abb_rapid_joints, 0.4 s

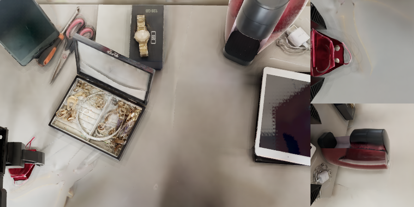R joints 24 -9 -47 -161 -27 62 38, 368 -331 218, 93 27 -27, 28 -96 1, 94. L joints -20 71 -23 -100 -35 -75 -74, 306 385 2, 0 0 -100, 4 100 0, 83. Camera 173 55 954, 27 -2 -96, -6 -100 0
T_ROB_R: MoveAbsJ [24.2,-8.8,-47.5,-160.6,-27.0,61.6,37.6], vmax, fine, tool0;
T_ROB_R: g_MoveTo 94.4;
T_ROB_L: MoveAbsJ [-19.8,71.3,-23.1,-99.7,-34.7,-75.4,-74.0], vmax, fine, tool0;
T_ROB_L: g_MoveTo 82.8;

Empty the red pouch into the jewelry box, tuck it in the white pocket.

T_ROB_L: MoveAbsJ [-42.9,72.2,-45.8,-93.4,-4.5,-76.3,-98.5], vmax, fine, tool0;
T_ROB_L: g_MoveTo 75.6;
